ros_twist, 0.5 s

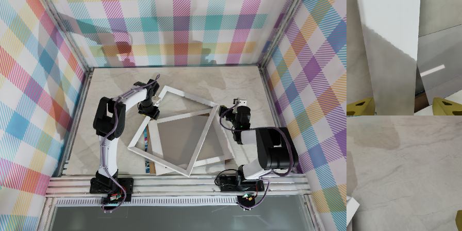R 377 -311 76, 89 -5 -45, -9 -99 -7, 93. L 368 141 24, -1 0 -100, -43 -90 0, 48. Camera -160 -3 951, 50 1 -87, -1 -100 -2

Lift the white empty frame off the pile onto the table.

right_twist: {linear: {x: 0.000, y: 0.000, z: 0.000}, angular: {x: 0.00, y: 0.00, z: 0.00}}
right_gripper: {position: 0.093}
left_twist: {linear: {x: 0.001, y: 0.000, z: -0.002}, angular: {x: 0.00, y: 0.00, z: -0.01}}
left_gripper: {position: 0.000}
